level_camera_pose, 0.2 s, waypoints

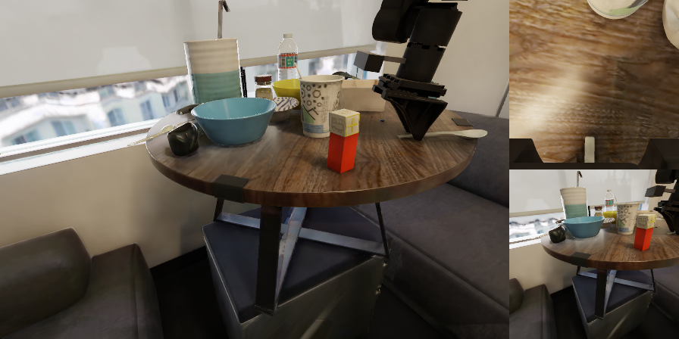R 303 176 458, -18 98 4, 16 -1 99, 38. Camera 189, -3 47 88, 100 6 0
R576544365482598504516499599038

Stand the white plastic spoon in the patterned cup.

R576544365482598504516499599000
